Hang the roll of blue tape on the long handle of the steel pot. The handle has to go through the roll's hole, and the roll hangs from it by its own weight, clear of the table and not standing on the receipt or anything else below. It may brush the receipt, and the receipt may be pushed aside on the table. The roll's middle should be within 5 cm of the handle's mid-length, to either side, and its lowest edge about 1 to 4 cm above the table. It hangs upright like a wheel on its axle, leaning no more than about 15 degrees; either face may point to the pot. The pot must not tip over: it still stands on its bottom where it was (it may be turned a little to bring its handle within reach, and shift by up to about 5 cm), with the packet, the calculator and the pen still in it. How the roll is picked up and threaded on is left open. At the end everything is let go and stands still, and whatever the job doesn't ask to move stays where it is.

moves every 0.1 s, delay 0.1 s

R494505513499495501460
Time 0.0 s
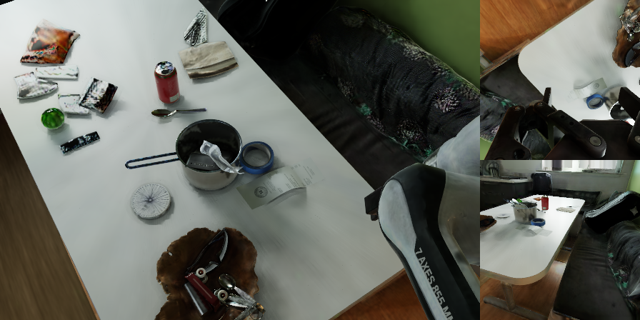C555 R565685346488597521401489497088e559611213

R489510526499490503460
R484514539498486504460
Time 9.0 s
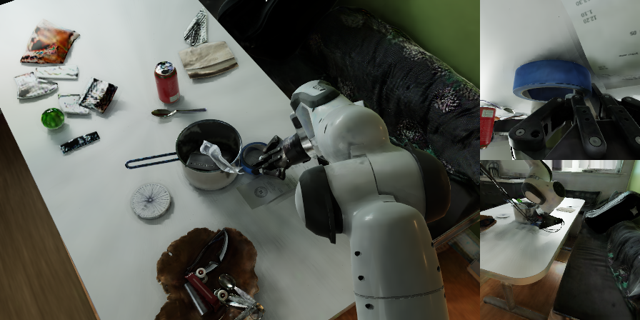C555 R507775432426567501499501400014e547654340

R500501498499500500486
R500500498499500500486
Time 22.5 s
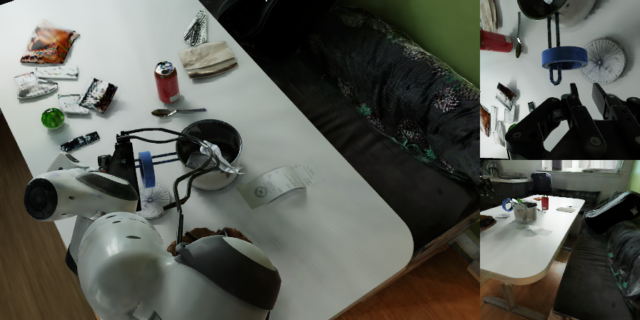C555 R431740402516580558513557419027e490634286

R503505492496501502500
R502510494497501502500
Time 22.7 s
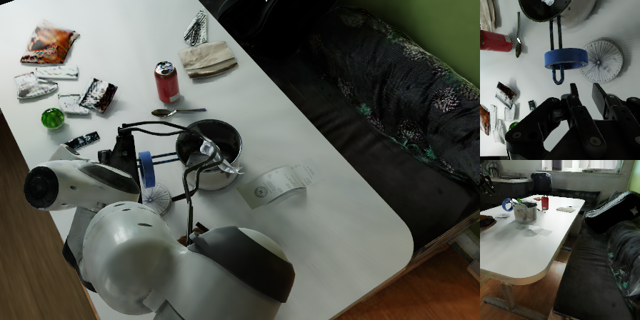C555 R432739401515581557513555418027e491632286

R501508496498501502500
R500504499
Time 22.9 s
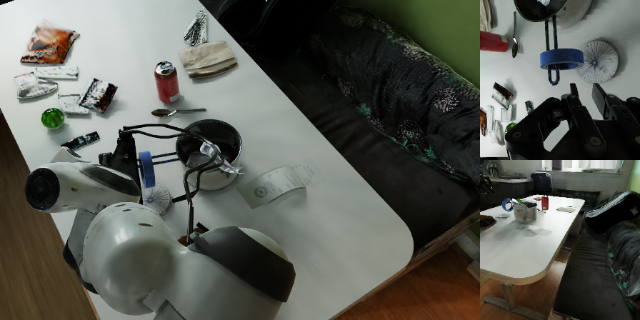C555 R432741400515582555512554417027e491632286

R499501502
R498500503
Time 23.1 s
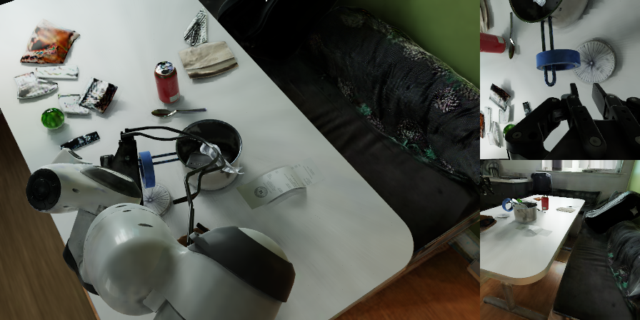C555 R432741400515582555511554416027e491632286

R498499503
R499499503
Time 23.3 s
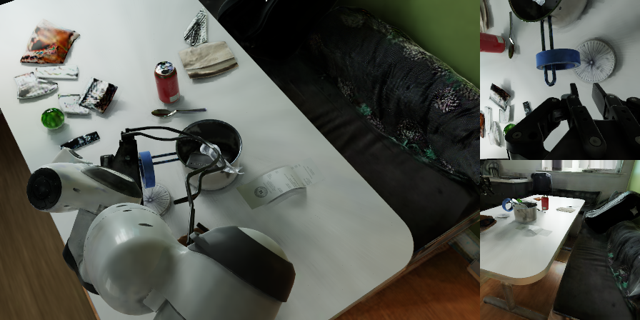C555 R432741400515582555511554416027e491632286

hold
hold
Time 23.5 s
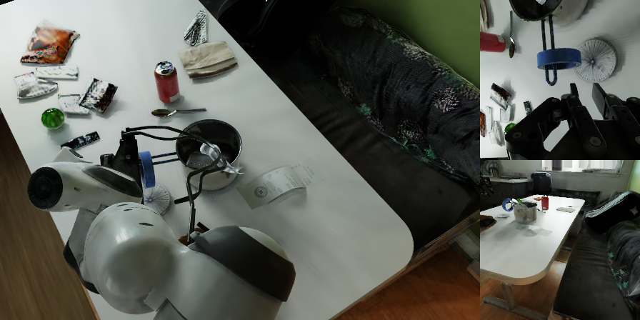C555 R432741400514582555511554416027e491632287

hold
hold
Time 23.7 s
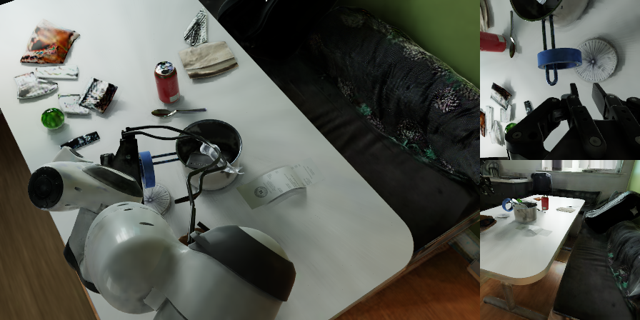C555 R432741400514582555511554416027e491632287

hold
hold
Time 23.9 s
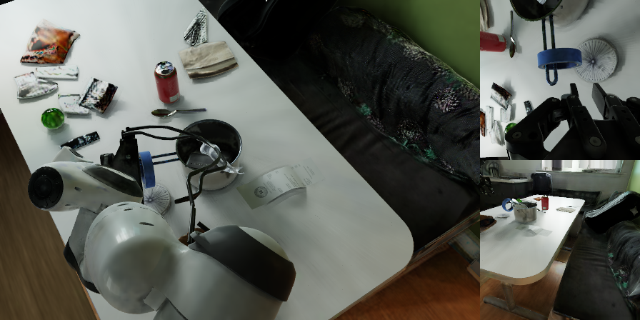C555 R432741400514582555511554416027e491632287

hold
hold
